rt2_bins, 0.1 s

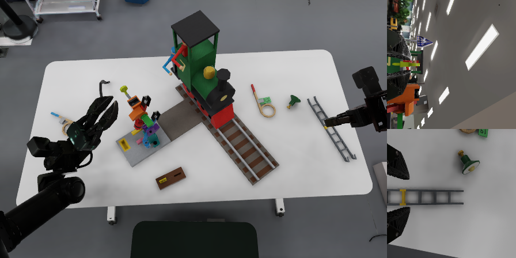R 531 -486 57, 33 13 -93, 36 -93 0, 46. L 497 218 253, 54 -68 49, -79 -61 2, 18. Camera 161 -12 856, 39 1 -92, 0 -100 -1

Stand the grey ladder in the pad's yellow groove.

0 129 127 126 128 128 128 130 128 128 128 128 128 128 205
